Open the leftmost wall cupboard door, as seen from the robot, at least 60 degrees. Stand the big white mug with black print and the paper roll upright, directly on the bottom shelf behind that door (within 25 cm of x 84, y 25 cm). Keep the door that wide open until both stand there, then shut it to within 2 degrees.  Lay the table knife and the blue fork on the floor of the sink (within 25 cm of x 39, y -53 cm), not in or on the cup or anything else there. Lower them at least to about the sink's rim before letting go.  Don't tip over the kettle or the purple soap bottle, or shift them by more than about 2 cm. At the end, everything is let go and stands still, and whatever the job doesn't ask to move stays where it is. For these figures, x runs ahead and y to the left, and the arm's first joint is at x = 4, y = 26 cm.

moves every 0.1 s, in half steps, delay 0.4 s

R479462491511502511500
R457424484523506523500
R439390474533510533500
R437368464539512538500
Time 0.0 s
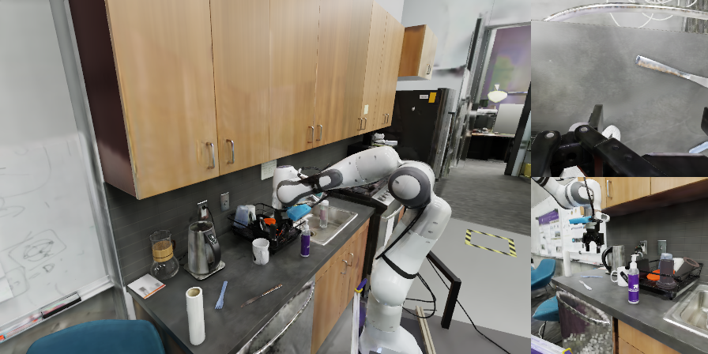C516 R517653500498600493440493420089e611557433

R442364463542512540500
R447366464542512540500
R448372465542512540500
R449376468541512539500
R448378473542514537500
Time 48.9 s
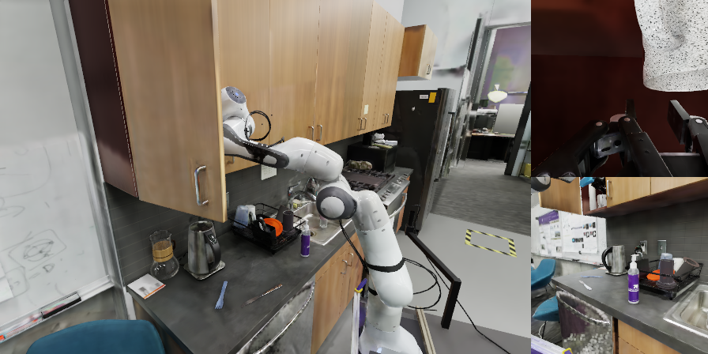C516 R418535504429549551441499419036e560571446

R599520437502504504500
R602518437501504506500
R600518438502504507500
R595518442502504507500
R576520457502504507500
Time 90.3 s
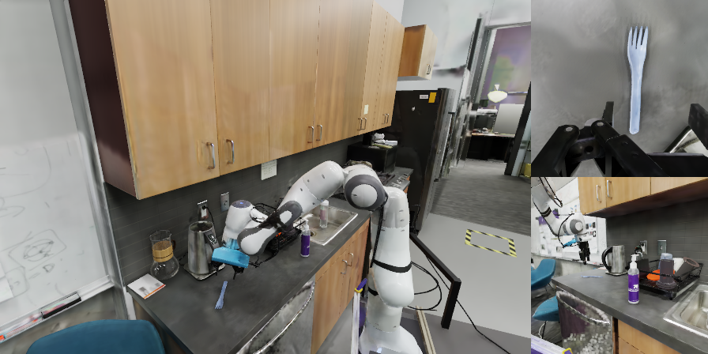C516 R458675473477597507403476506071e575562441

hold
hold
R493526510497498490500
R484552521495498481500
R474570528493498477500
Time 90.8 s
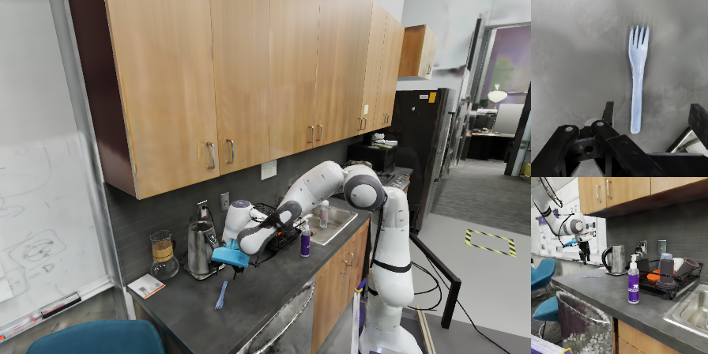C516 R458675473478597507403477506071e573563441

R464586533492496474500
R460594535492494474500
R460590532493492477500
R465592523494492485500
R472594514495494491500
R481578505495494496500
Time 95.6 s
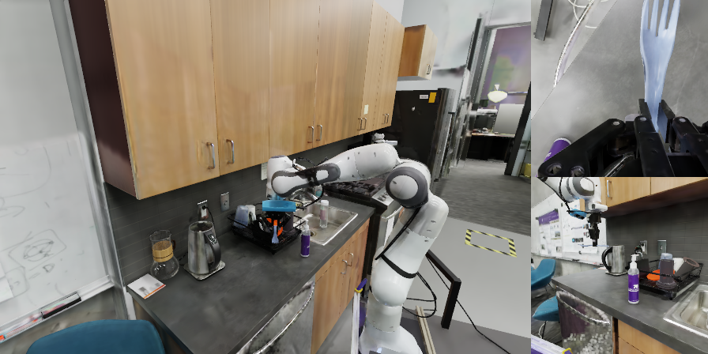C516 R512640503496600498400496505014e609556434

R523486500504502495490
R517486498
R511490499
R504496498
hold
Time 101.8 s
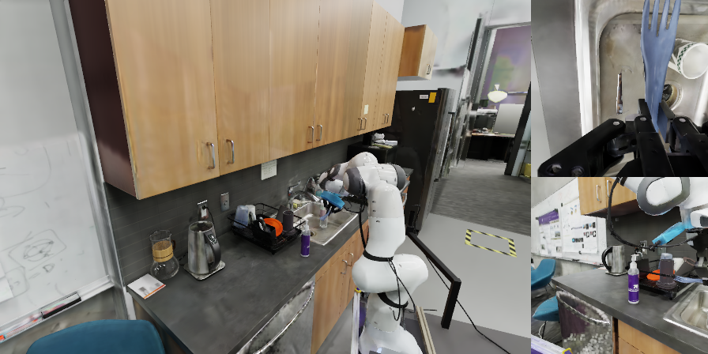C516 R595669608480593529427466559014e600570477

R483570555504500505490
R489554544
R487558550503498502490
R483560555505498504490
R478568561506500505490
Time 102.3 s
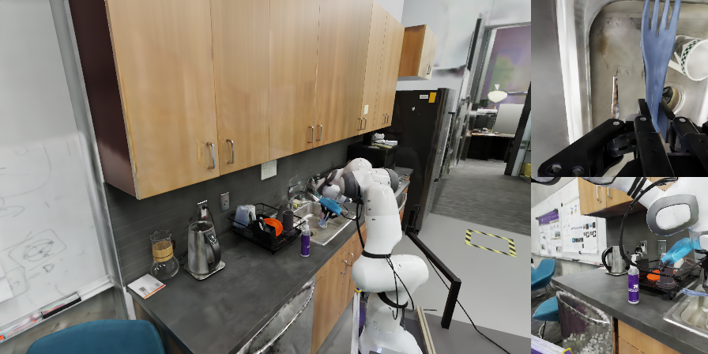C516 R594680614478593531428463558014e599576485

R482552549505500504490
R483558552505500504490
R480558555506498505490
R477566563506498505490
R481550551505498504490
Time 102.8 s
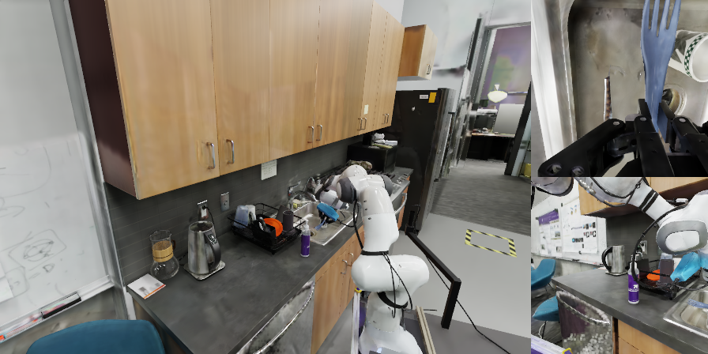C516 R591692622475591532429460558014e599585494

R478558551
R475562552506500502490
R476554547
R474560543
R474564543
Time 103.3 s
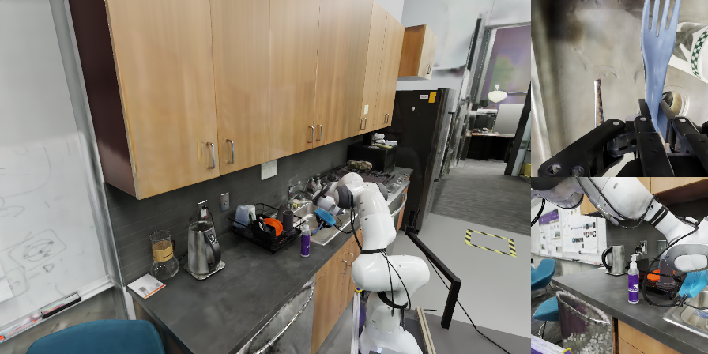C516 R588705630472590533430457557014e599597502

R472566544
R469570544
R475550536
R481528528
R485510519503500500517
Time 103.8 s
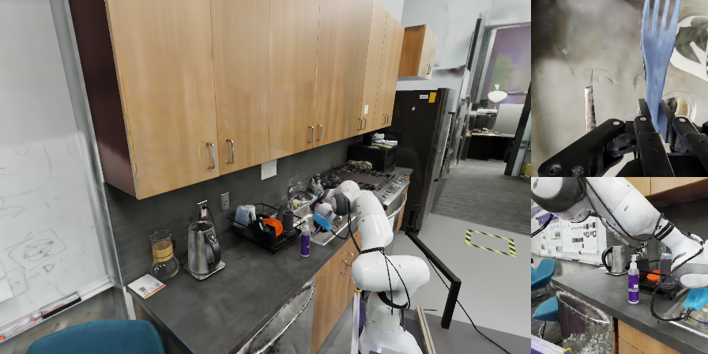C516 R585715635472589535430456556014e599607507

R486496515501502498517
R488494509500502500517
R492498501498502499508
R498504496
R503508492
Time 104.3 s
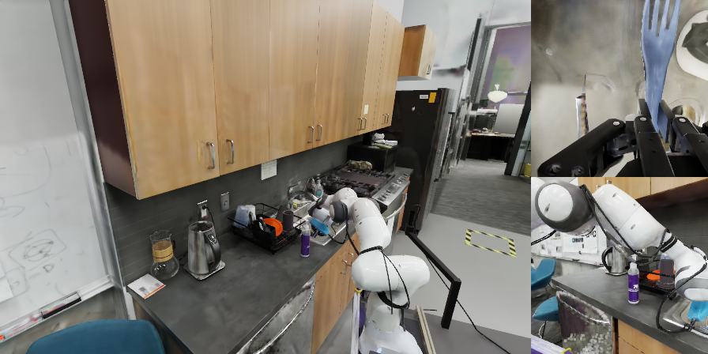C516 R583723640471589536430455555023e598617511

R508506493
R508504496
R505500496
R502500497
R498500496
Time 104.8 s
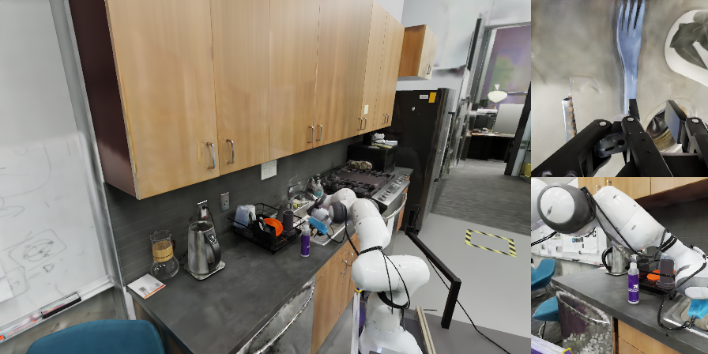C516 R581722641471589536431454556031e597617511

R510460480
R524420465
R533386444497498498500
R537362422494498495500
R534358397489496491500
R523398404489498494500
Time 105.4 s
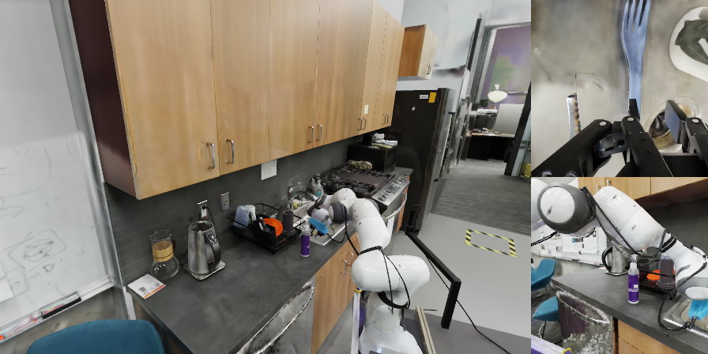C516 R583721641472589537430455556031e598614509

R519406393486498492500
R518410385486498489521
R521398380484498485521
R521384375484498485537
R520376372484498485527
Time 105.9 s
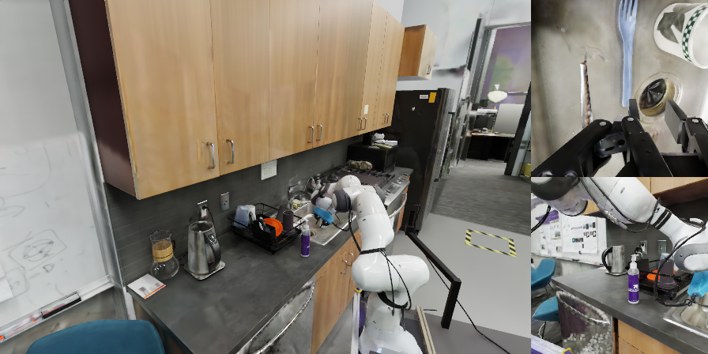C516 R589698634476591535428459556031e598597502

R521374370485498486534
R523378369484498488525
R512416396488498493515
R504454422492498497505
R496488446
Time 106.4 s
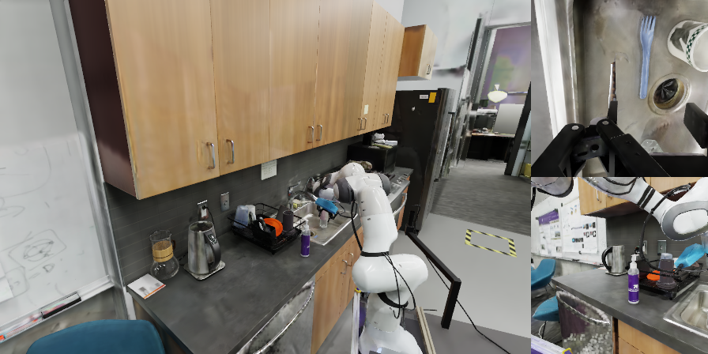C516 R594678619487595527424473559074e596581490

R494506462
R492510471
R491504475
R492498481
R495492486
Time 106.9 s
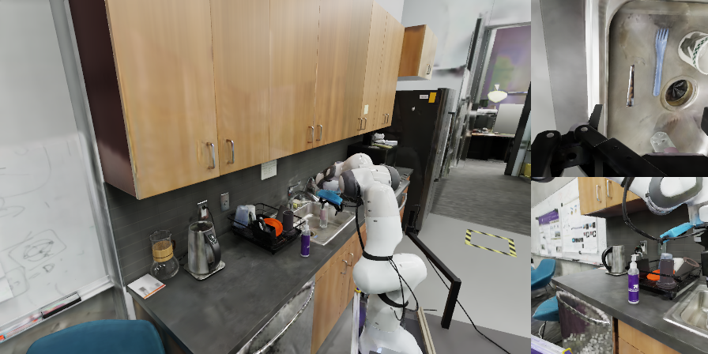C516 R597668609491597523423479560089e597572479

R498492493
R500494497
hold
R499502504
R498504506
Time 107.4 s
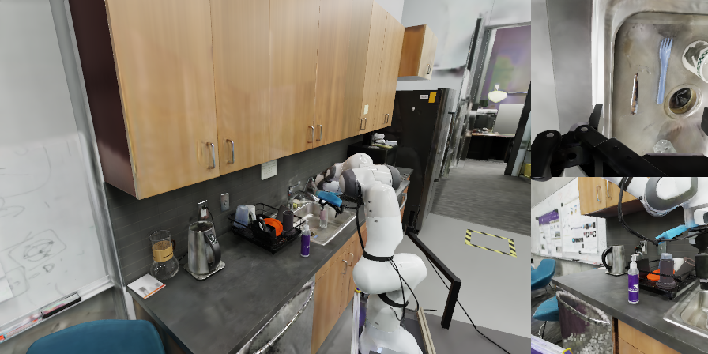C516 R596668606490597522423479560089e597571478

R498504506
R498502506
R501502506
R501502506
R502502504
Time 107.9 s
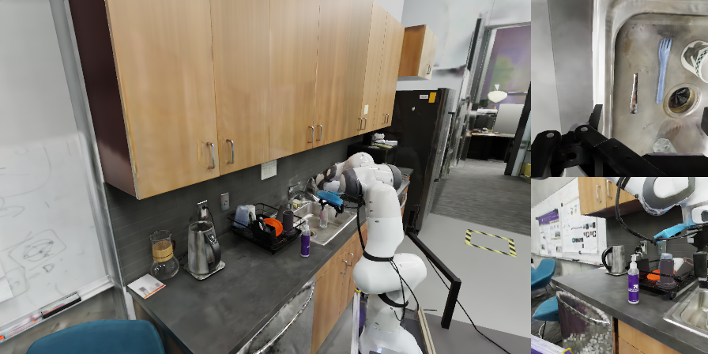C516 R596668606490597523423478560089e597570477

R501502506
R502502504
R502502504
R501502506
R501502506
R501502506
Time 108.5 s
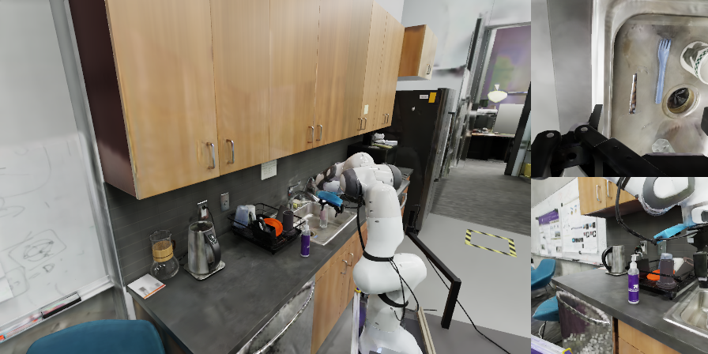C516 R596668606490597523422479559089e597570477

R502500504
R501500506
R501498506
hold
hold
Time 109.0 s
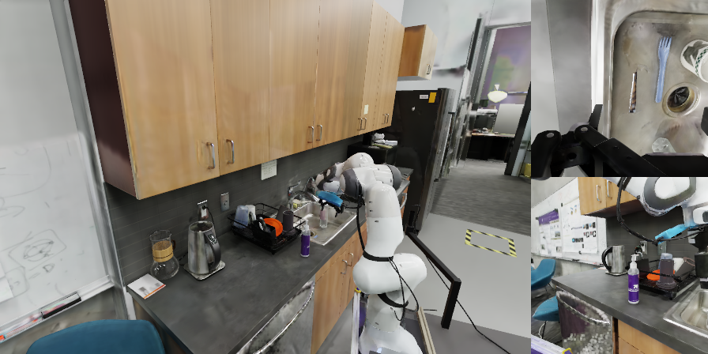C516 R596668606491597523422478559089e597571478

done
